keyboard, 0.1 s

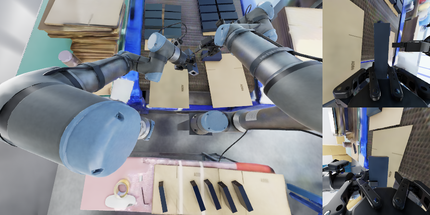R 231 563 462, -70 71 -10, 70 71 10, 87. L 189 586 394, 70 71 10, 70 -71 10, 35. Camera 911, 0 98 22, 100 0 0

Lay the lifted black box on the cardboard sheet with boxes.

R> a7 f5 s1 L> x35
